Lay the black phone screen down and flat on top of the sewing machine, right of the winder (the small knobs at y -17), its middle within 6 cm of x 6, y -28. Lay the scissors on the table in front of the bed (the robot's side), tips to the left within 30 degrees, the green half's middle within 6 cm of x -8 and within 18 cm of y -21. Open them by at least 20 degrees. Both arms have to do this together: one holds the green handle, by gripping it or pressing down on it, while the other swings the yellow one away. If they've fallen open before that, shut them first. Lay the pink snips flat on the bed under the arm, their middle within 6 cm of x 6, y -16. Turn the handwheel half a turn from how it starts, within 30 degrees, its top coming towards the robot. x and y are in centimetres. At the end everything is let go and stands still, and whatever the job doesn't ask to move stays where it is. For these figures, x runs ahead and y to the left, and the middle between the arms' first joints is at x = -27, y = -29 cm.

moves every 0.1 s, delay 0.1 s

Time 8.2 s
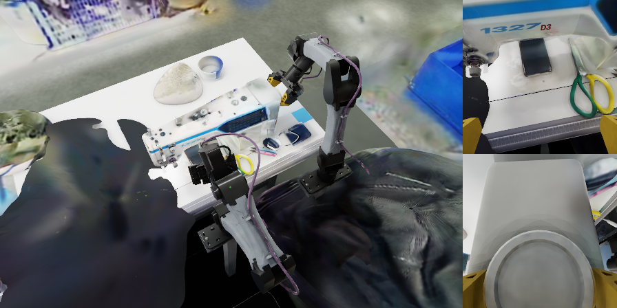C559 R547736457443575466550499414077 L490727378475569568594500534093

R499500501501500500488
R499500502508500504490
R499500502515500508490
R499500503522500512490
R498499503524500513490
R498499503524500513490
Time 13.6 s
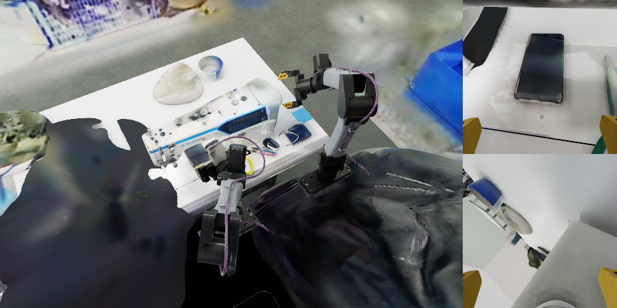C559 R557746474424561520524556420093 L487758400445554563577505563093

R506493482474496490500 L495505515514492502500
R505490479474495490500 L493506515512493502500
R503488476473495491500 L492507514511494501500
R501486473474495491500 L488505513511495501500
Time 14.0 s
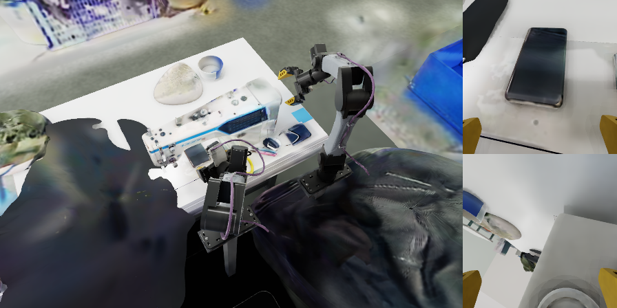C559 R558743473430571505530536411093 L486765403442552563575505566093

R500486472475495492500 L486504510509496501500
R500487473478495493500 L487502509508498501500
R499488475481496495500 L491500509507500501500
R499490477484496496500 L493500507506501501500
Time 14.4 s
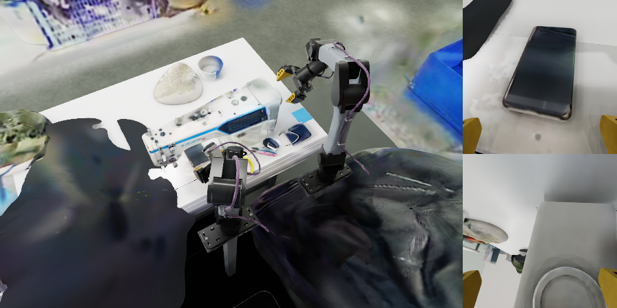C559 R557740469434575490535518408093 L482768405439550562572503569093

R499490480485497497500 L494500504505501501500
R499489483487497497500 L494501502504501501500
R499489484487497497500 L494502502503501501500
R499489484488497497500 L493503501
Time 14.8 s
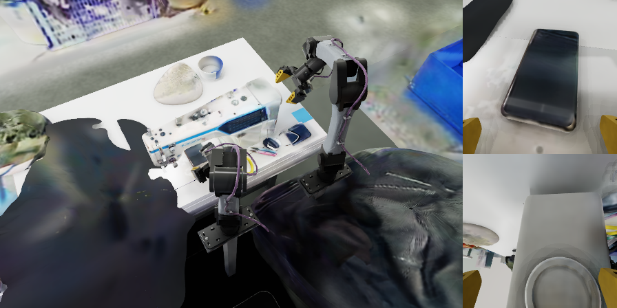C559 R556739466437575481537508408093 L479770406439549563573502569093

R499490485489498498500 L495502501
R500492487491498498500 L498500500
R501493488492499498500 L500498500
R502493490494499499500 L500498499
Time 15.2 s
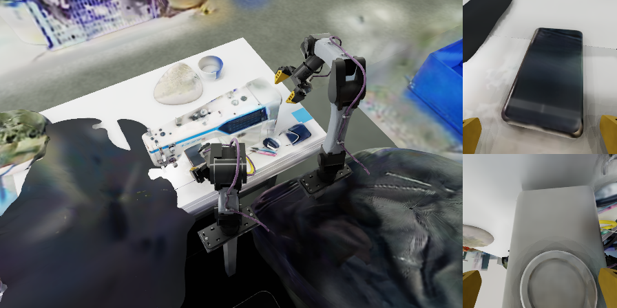C559 R555738465438575478538504408093 L479770407440548564573501568093

R502494491494499499500 L500499498
R501493491494499499500 L500500497
R501494492495499499500 L499500497
R501496492496499500500 L499500498
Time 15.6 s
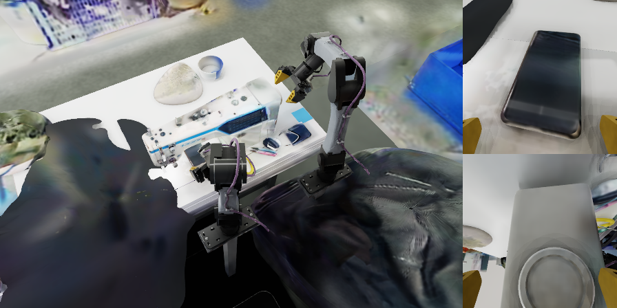C559 R555737464439575476539502408093 L479770406440548564573501568093

R501499494497499500500
R501500496
hold
hold
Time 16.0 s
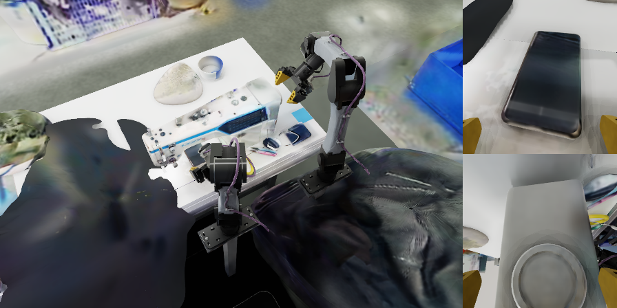C559 R556736463439575473539499408093 L479770406440547565573500568093

hold
hold
R490500495500497500500
R480500489500493500500
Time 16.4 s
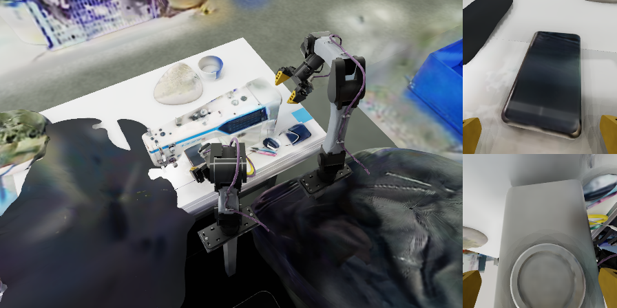C559 R555736462439575473540499408093 L479770406440547565573500568093

R481500489500493500500
R482500489500493500500
R485500491500495500500
R489500493500496500500
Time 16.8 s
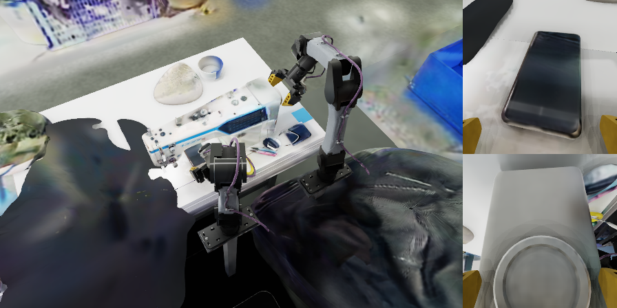C559 R549736458442575468548499412093 L479770406440547565573500568093

R492500496
R497500499
R500500501500501500471
R500500501500501500471
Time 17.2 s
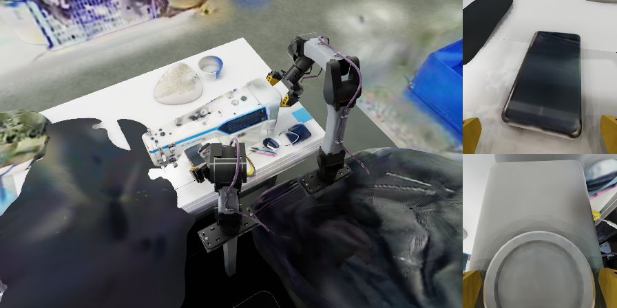C559 R547736457443575466551499414078 L479770406440547565573500568093

R500500501500501500485
R500500501500501500488
R499500501500501500488
R500500501500501500488
R499500502507500504490
R499500502514500508490
R498500502521500512490
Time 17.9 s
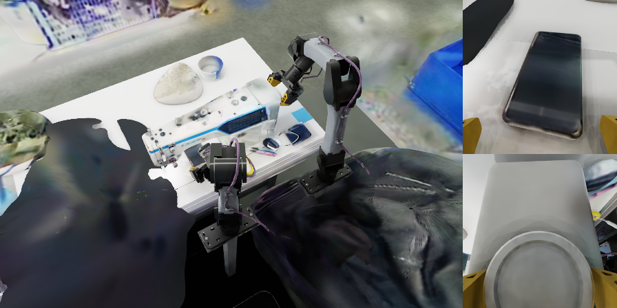C559 R547736457442575468551503414077 L478770406440547564573500568093

R498500502525500514490
R497499502526500514490
R498499502525500514490
R498499502525500514490
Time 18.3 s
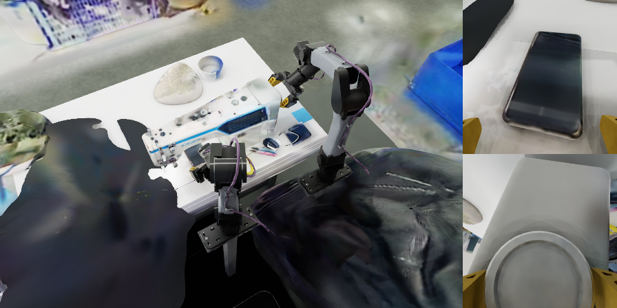C559 R547736457431571487548531418077 L478770406440547564573500568093

R498499503525500514490
R497498502525500514490 L499504501
R497498502525500514490 L497507503
R498498502525500514490 L496507506
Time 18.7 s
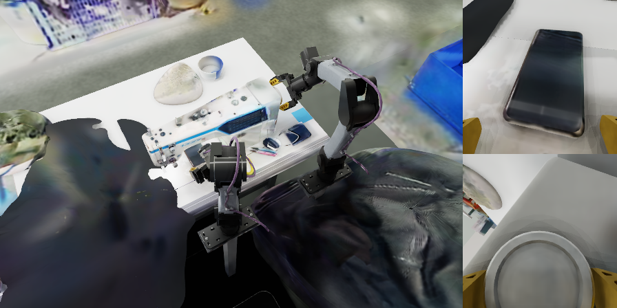C559 R547736458422562503542557429077 L478772405439550562573503569093

R498498502524500514490 L497501512504501500500
R498498502519500511490 L499495515506502499500
R498498502519500511490 L500496516505502499500
R498498502520500512490 L500498517504503499500
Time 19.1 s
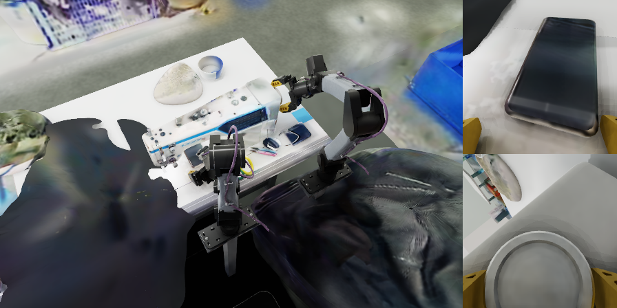C559 R547736458415551515534574442077 L476774405438550561571504570093

R498498501517500510490 L501498516504503499500
R498498501518500510490 L502499515503503499500
R498498501520500511490 L503500514503503499500
R499497501523500513490 L503501514502504499500
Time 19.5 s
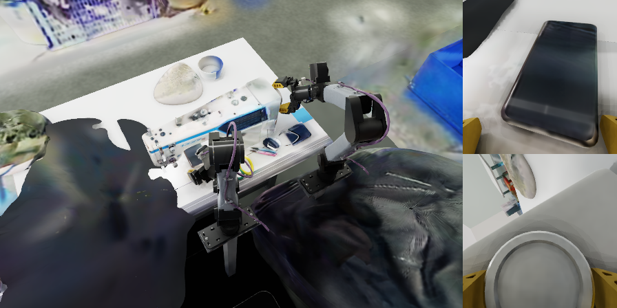C559 R547736458411539523526586456077 L475775406437548561571503571093

R499497501524500514490 L502501513502504499500
R499497501523500513490 L503501511501504499500
R499497501522501513490 L504501510501504499500
R499496501520501512490 L504501510500504499472
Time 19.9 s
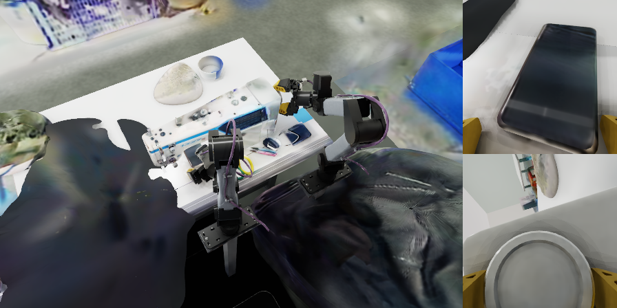C559 R546735459406518529513597479077 L475775407437547562571502571086

R499496501519501511490 L504501510500504498472
R499496501517501510490 L504501509500503499486
R499496501515502509490 L504501507500503499500
R499495501511503506490 L503501505
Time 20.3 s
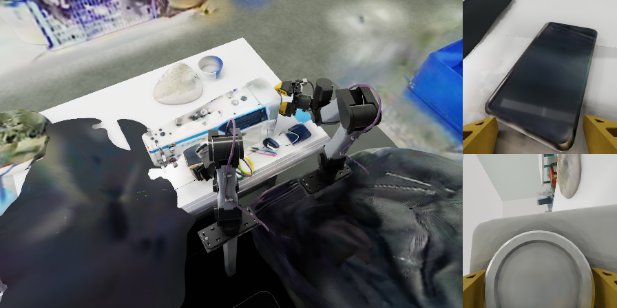C559 R546735459404505529504600495077 L475775409438547563572502570066

R499495501506503504490 L503501504
R499496501503503502490 L503501503
R499497501502503501490 L502501502
R499497501501503501490 L502501501
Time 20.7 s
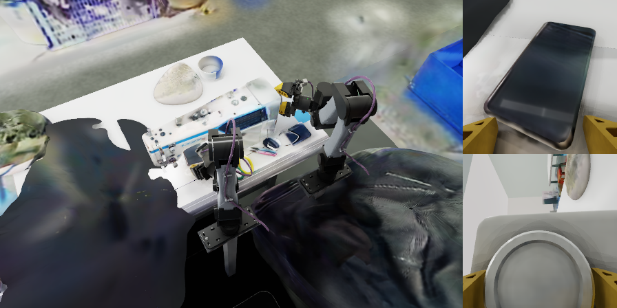C559 R546735459404502529502600498077 L475775409439547563572502569066

R499497501501503501490
R499497501502503501490
R499497501501503501490
R499497501501503501490 L500501499500500499527
R499497501501503501490 L500501499500500499527
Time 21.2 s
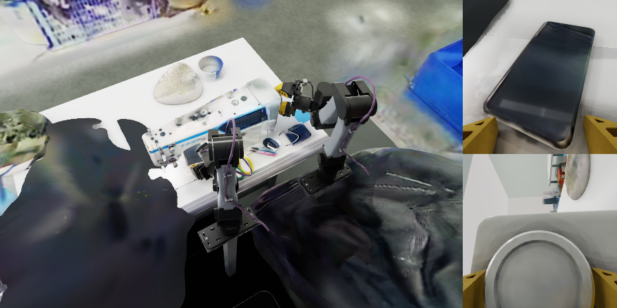C559 R546735459404502529502600498077 L475775410439547564573501568079

R499497501501503501490 L500501499500499499514
R499497501501503501490
R499497501501503501490 L499501498
R499497501502503501490 L499501498
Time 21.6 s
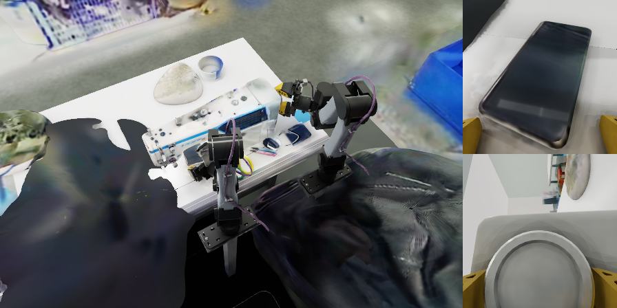C559 R546735459404502529502600498077 L476775410440547564573500568092

R499497501502503501490 L497500496499502500500
R499497501502503501490 L495500495499505500500
R499497501501503501490 L495500494499506500500
R499497501501503501490 L496500493498512500500
R499497501502503501490 L498500493498519500500
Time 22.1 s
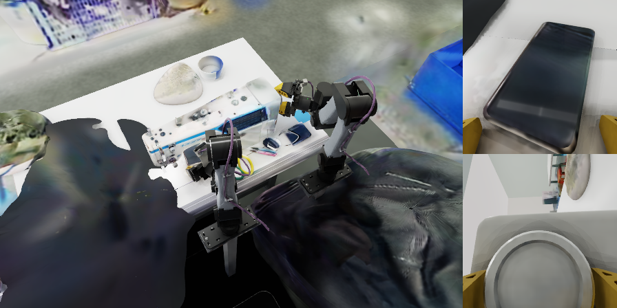C559 R546735459404502529502600498077 L474775410443548566576500565092

R499497501501503501490 L499500494498524500500
R499497501501503501490 L504500496498528500500
R499497501501503501490 L511500499498528500500
R499497501502503501490 L514500500498526500500
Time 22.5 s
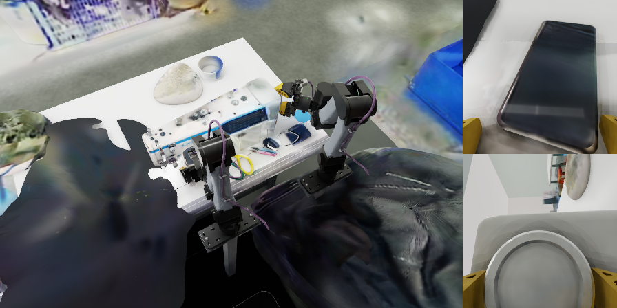C559 R546735459404502529502600498077 L470775408455550574586500551093

R499497501502503501490 L516500500499520500500
R499497501501503501490 L515500499499514500500
R499497501501503501490 L513500499499510500500
R499497501501503501490 L510500498499507499500
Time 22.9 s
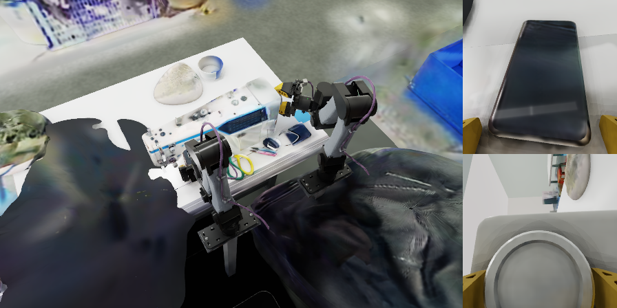C559 R546735459404502529502600498077 L472775409466550579592500539093

R499497501502503501490 L508500497499504499500
R499497501502503501490 L506500496500503500500
R499497501501503501490 L505500496
R499497501501503501490 L504500497
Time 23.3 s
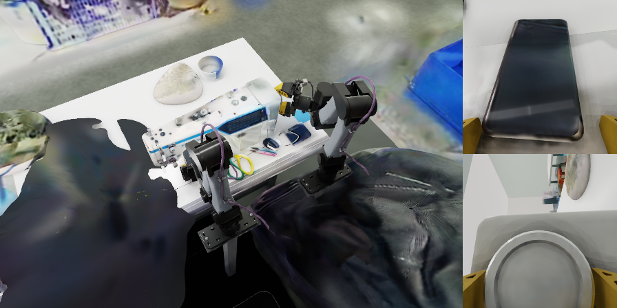C559 R546735459404502529502600498077 L473775408469551580593500536093

R499497501501503501490 L502500498
R499497501502503501490
R499497501501503501490
R499497501501503501490
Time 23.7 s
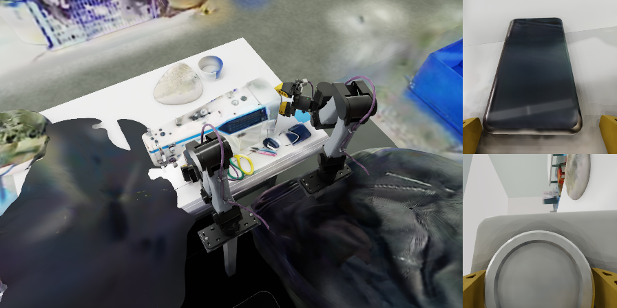C559 R546735459404502529502600498077 L474775408470551581594500535093

R499497501501503501490
R499497501501503501490
R499497501501503501490
R499497501502503501490
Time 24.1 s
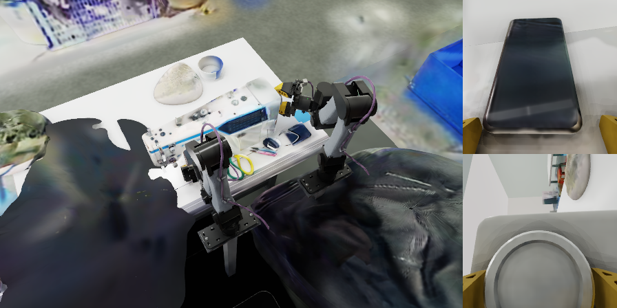C559 R546735459404502529502600498077 L474775408470551581594500535093

R499497501501503501490
R499497501501503501490
R499497501501503501490
R499497501501503501490
R499497501501503501490
R499497501501503501490
R499497501502503501490
R499497501501503501490
R499497501501503501490
R499497501501503501490 L496500500
R499497501501503501490 L494500499
R499497501501503501490 L494500501
R499497501502503501490 L496500504
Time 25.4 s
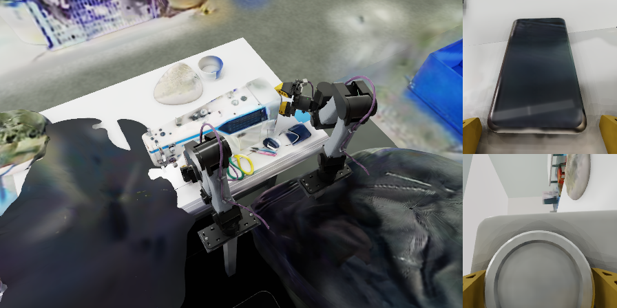C559 R546735459404502529502600498077 L472775407468550580593500537093

R499497501502503501490 L497500509501501500500
R499497501501503501490 L496500512502501500500
R499497501501503501490 L497500511
R499497501501503501490 L497500511502501501500
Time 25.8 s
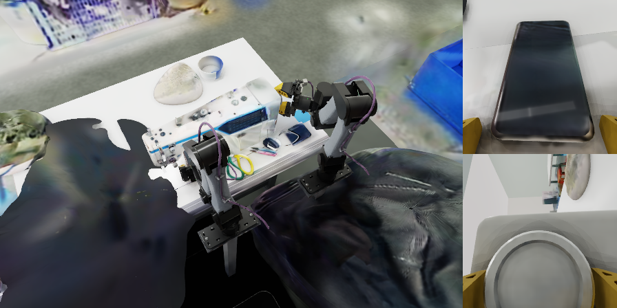C559 R546735459404502529502600498077 L471775409468549581593500537093

R499497501501503501490 L498501511
R499497501501503501490 L498501511
R499497501501503501490 L498501510501500500500
R499497501501503501490 L498501509501500500500
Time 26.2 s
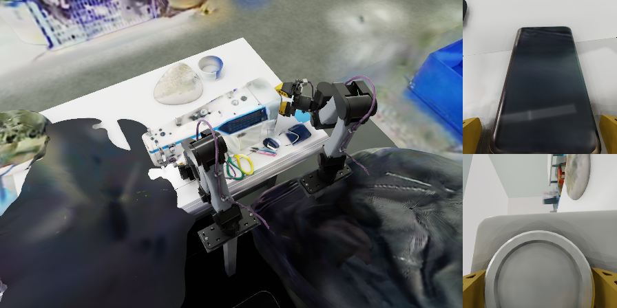C559 R546735459404502529502600498077 L470775411467548582593500537093

R499497501501503501490 L498501509
R499497501501503501490 L499501508
R499497501501503501490 L500501506501501500472
R499497501501503501490 L501501505501501500472
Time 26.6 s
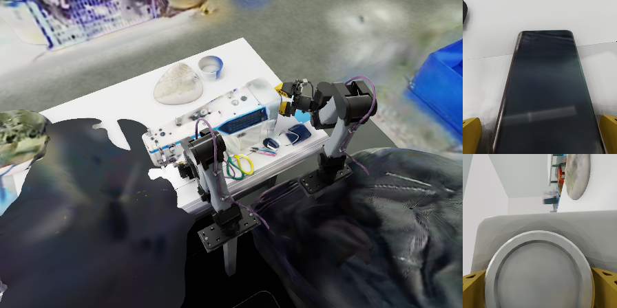C559 R546735459404502529502600498077 L469775412467546582593500538080

R499497501502503501490 L501501505500501500486
R499497501502503501490 L501501504500501500485
R499497501501503501490 L501502504500501500485
R499497501501503501490 L501502504
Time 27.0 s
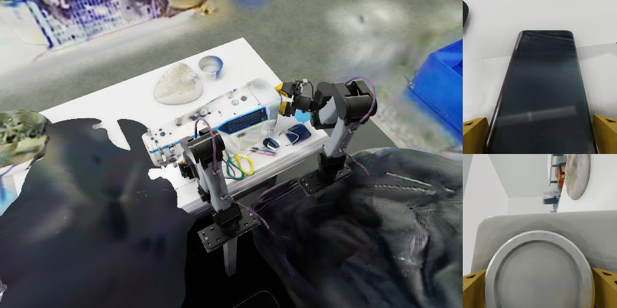C559 R546735459404502529502600498077 L469775412466546582593500538081

R499497501502503501490 L502501503
R499497501501503501490 L502502503
R499497501501503501490 L502502503
R499497501501503501490 L501501503
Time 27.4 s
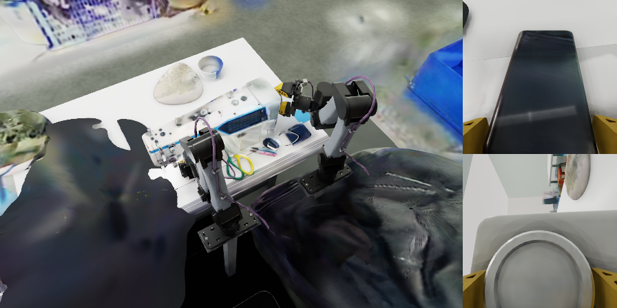C559 R546735459404502529502600498077 L469775412466545582593500538081

R499497501501503501490 L502501503
R499497501501503501490 L502502502
R499497501502503501490 L502502502
R499497501502503501490 L503500499
R499497501501503501490 L504499495
R499497501501503501490 L507498489
R499497501501503501490 L509497483
R499497501501503501517 L511491478497501499490
R499497501501503501517 L511486477494502497490
R499497501502503501513 L508487484496502498490
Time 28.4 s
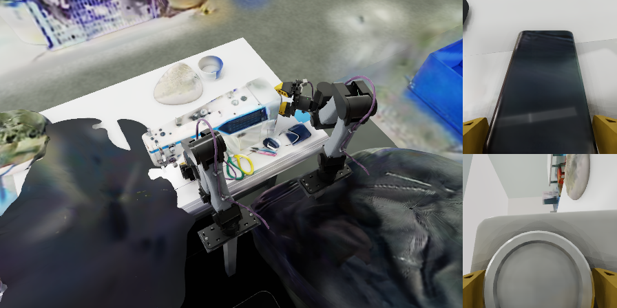C559 R546735459404503530501600496092 L472772407468549581593499537081

R501496500503503501500 L504493491
R501496499504502501500 L503501494
R501496498505501501500 L501497497
R500495499505500500500 L500494499502501502490
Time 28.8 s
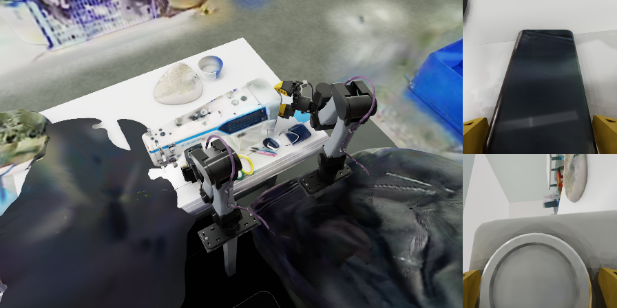C559 R546735459405502532501600496092 L473773406469553579593499537081

R500496499504499500500 L500494499502501502490
R500497499 L500494499502501502490
R500497499 L500495499
L500495500
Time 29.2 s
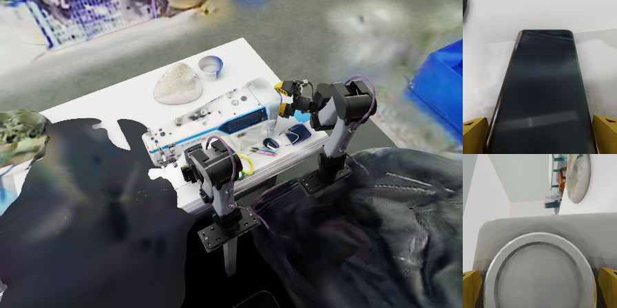C559 R546734459405501532500600498092 L473773405469553579593499537081

L500495502
L499495502
L499495502
L499495502
